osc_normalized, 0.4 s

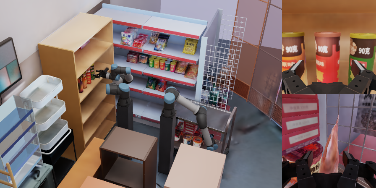R 437 -620 -963, 79 57 -21, 58 -81 0, 54. L 107 671 -159, -2 100 0, 100 2 0, 82. Camera -2856 -1071 2003, 75 30 -59, 37 -93 0

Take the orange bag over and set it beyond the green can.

[0.004, -0.008, 0.004, -0.004, 0.000, -0.002, 0.35, 0.000, 0.000, 0.000, 0.000, 0.000, 0.000, -0.94]
